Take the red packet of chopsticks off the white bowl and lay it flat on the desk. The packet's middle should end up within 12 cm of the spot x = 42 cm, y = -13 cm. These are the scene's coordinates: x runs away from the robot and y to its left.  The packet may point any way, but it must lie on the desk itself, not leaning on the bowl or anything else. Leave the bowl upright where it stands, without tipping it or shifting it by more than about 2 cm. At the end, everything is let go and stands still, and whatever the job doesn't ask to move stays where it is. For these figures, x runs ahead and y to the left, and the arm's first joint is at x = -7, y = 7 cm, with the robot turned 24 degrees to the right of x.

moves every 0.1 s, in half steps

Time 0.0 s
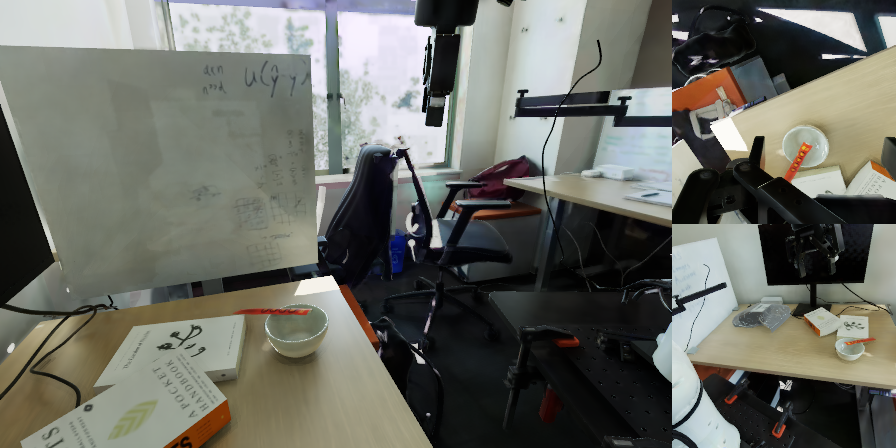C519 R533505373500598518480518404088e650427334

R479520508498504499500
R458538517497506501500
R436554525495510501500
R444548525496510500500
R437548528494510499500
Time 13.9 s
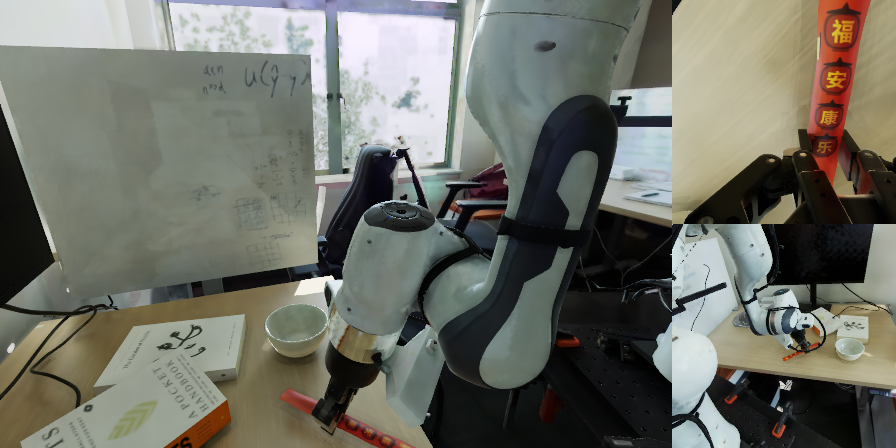C519 R496610343479597514449501414025e568456324

R491524495
R490526494
R488522493
R486516492
R486512492
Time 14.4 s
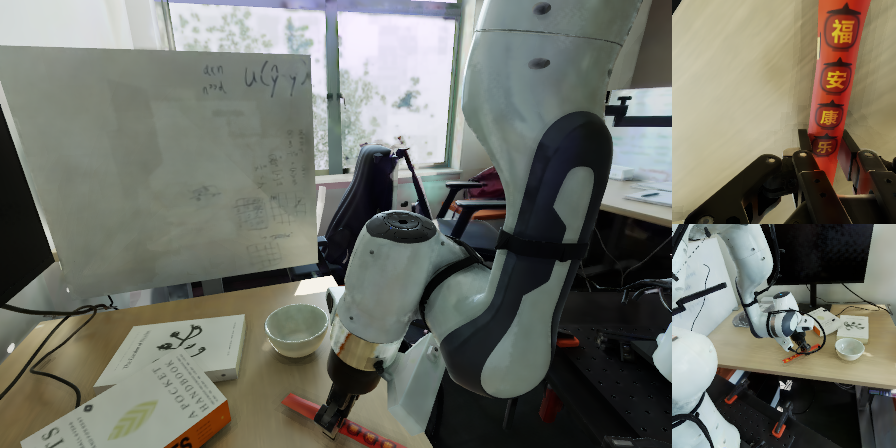C519 R497613343479597514449502414025e566458324

R486508492
R488508493
R488508493
R491508492
R494506494
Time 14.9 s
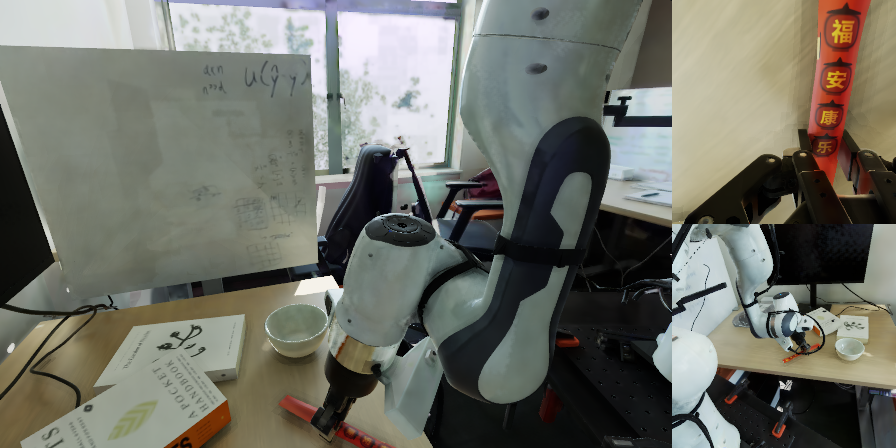C519 R495614342478596514448501414025e566459323

R497504498
hold
hold
hold
hold
R502498501500498500523
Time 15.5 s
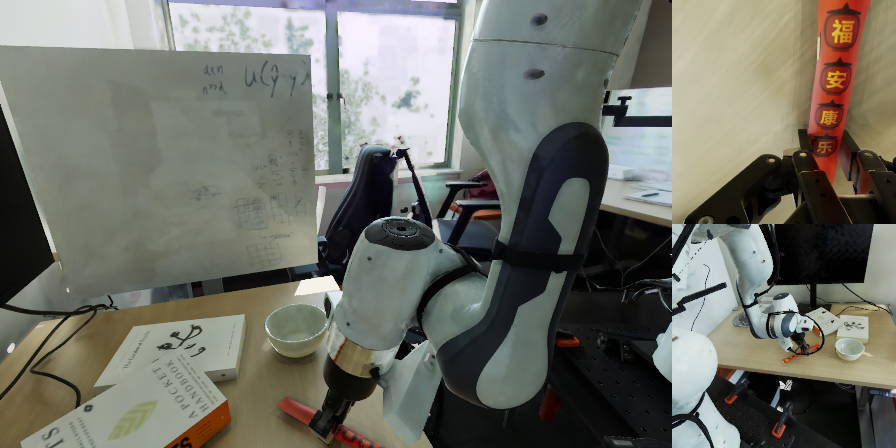C519 R495614342477596514448500415025e565460323

R502498501500498500523
R502498501500498500523
R502498501500498500516
R502498501500498500507
hold
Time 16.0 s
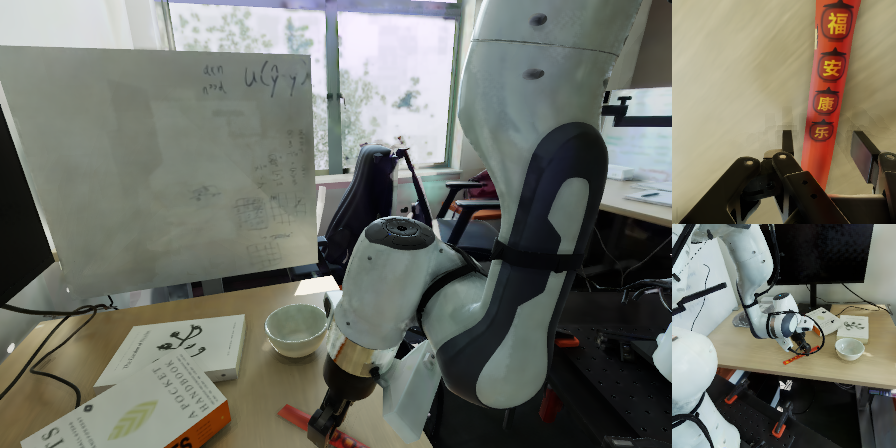C519 R495614342477596514448500414049e565460323

hold
hold
hold
hold
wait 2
R502476501500500500514
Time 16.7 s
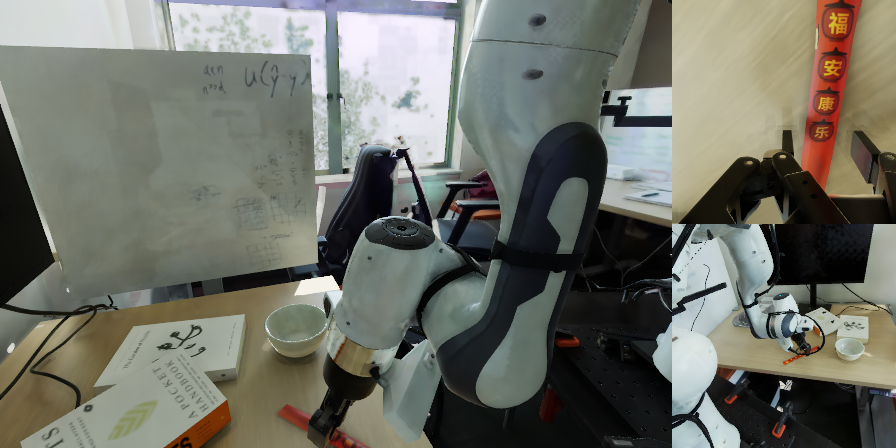C519 R495614342477596514449500414050e566459323

R502454501500500500514
R504410500500500500529
R508372502501502498520
R514344504502502497525
R520328498500502496519
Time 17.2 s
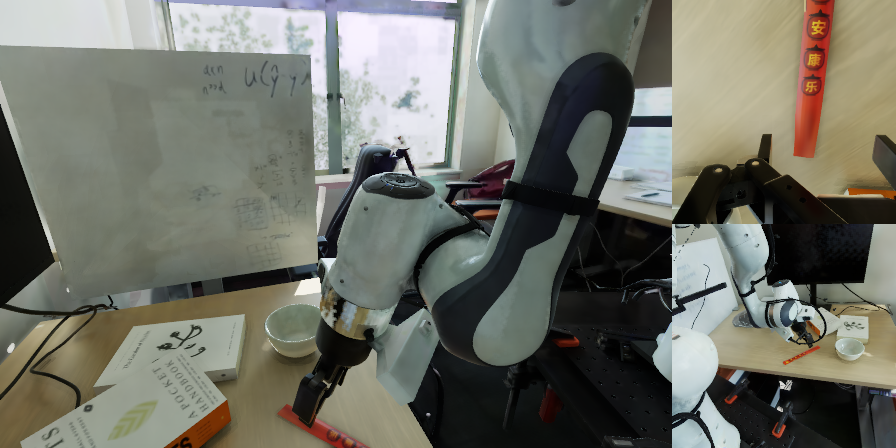C519 R492601343475596514448499414078e572451324

R525372494499500495510
R529422494500500493500
R529468498501498494500
R524494502503498495500
R517502503503498495500
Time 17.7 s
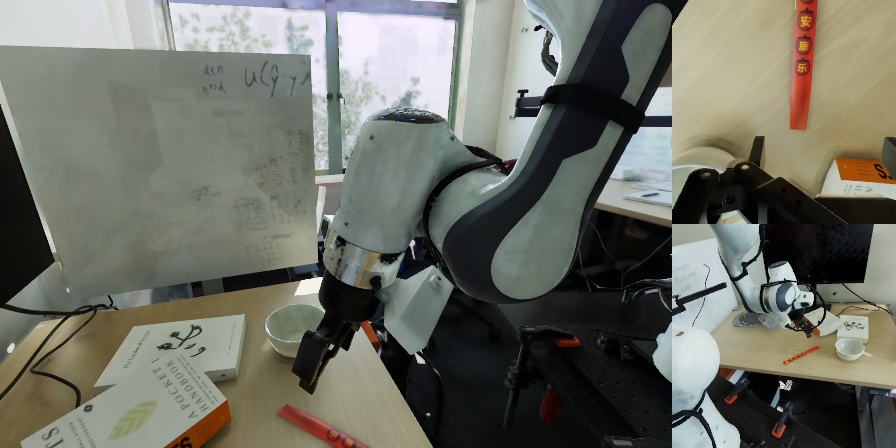C519 R494586342476596512448498414088e584440326

R511500504
R505496503
R503496502
R501496498
R499496497
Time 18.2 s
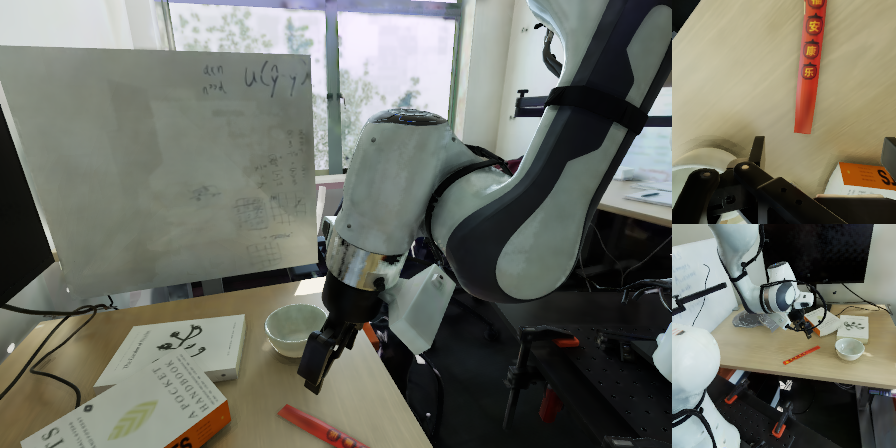C519 R495586342477596513450500414088e584440326

R499496497
hold
hold
hold
hold
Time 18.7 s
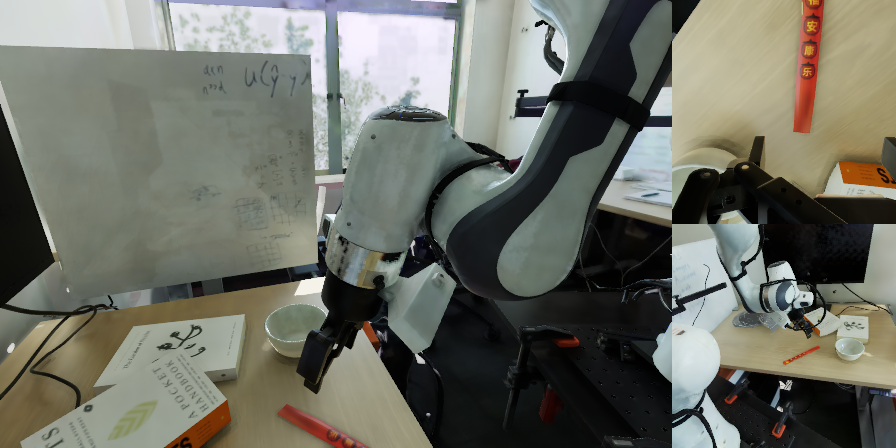C519 R495585342477596513449500414088e585440326

hold
hold
hold
hold
hold
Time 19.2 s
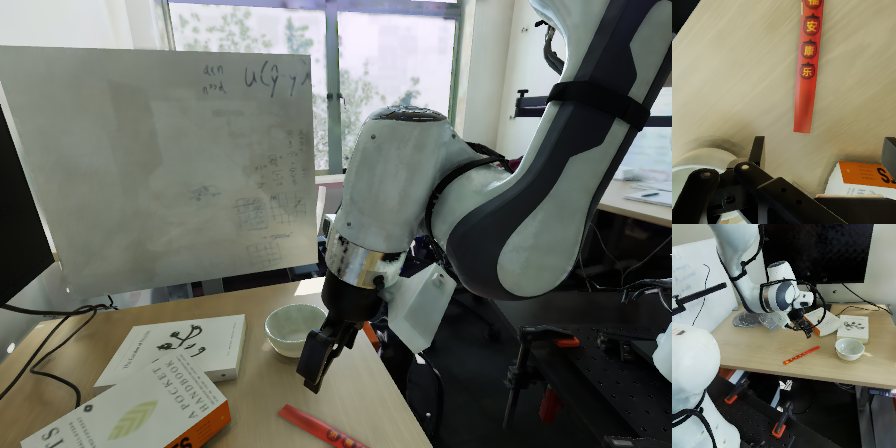C519 R495585342477596513449500414088e585440326

hold
hold
hold
hold
hold
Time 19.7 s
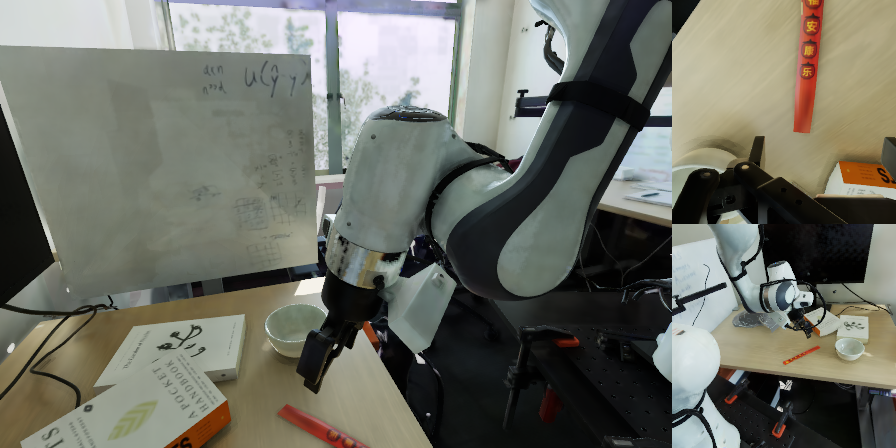C519 R495585342477596513449500414088e585440326

hold
hold
hold
hold
hold
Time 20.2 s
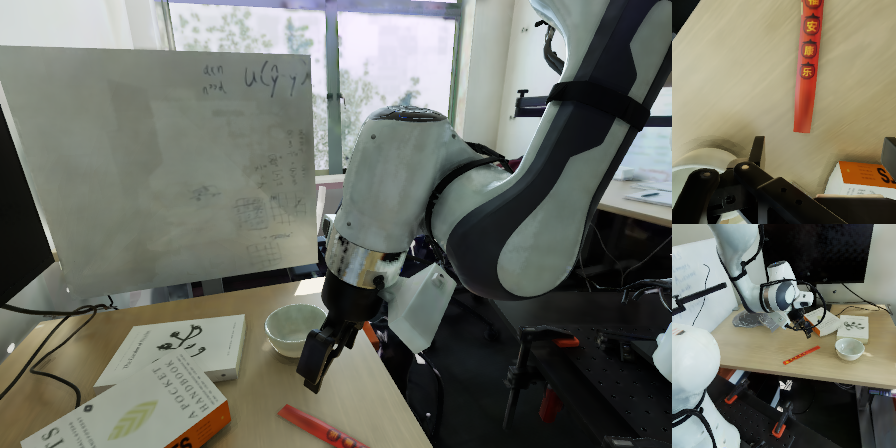C519 R495585342477596513449500414088e585440326

done
